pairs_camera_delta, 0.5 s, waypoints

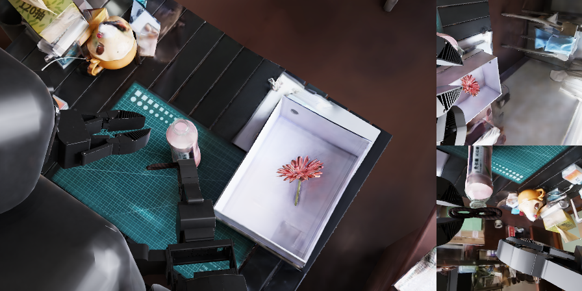R -56 39 927, -16 -72 68, 7 -69 -72, 15. L -131 -27 912, 88 -13 46, 41 69 -59, 26. Camera 1139, 0 -35 -94

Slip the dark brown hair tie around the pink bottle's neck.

R: position x=+2 y=-47 z=-8 rotation rx=+11.6 ry=+12.6 rz=-29.9 grip=-15 | L: position x=+0 y=+0 z=+0 grip=-1
